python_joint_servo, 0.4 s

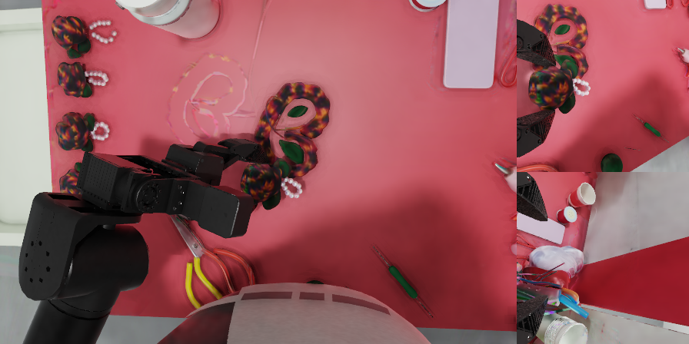R joints 58 -8 -49 -159 -30 44 32, 264 -351 255, 79 18 -59, 23 -97 0, 92. L joints 31 22 -15 -133 -51 13 -87, 147 70 72, -15 -51 -85, -97 26 1, 57. Camera 282 -24 870, -15 12 -98, -1 -99 -12
right.servo_j([1.019, -0.137, -0.855, -2.767, -0.516, 0.772, 0.557])
right.gripper.move(0.092)
left.servo_j([0.538, 0.390, -0.270, -2.328, -0.884, 0.226, -1.517])
left.gripper.move(0.057)

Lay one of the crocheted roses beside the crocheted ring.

left.servo_j([0.233, 0.258, -0.607, -2.129, -1.015, 0.393, -1.528])
left.gripper.move(0.029)
